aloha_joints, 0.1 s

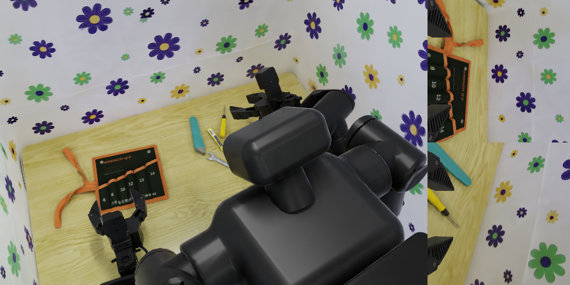R joints 4 -14 -10 -146 -33 83 -10, 475 -240 134, 79 12 -60, 15 -99 0, 64. L joints 42 19 6 -141 16 21 2, 396 221 109, 94 -15 -31, -16 -99 -1, 88. Camera -203 281 1108, 50 -31 -81, -53 -85 0
[0.725, 0.325, 0.098, -2.454, 0.279, 0.363, 0.030, 0.82, 0.065, -0.241, -0.181, -2.542, -0.578, 1.446, -0.175, 0.59]

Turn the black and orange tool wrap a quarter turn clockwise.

[0.560, 0.360, 0.006, -2.386, 0.280, 0.484, 0.030, 0.54, 0.069, -0.284, -0.190, -2.522, -0.704, 1.415, -0.272, 0.45]
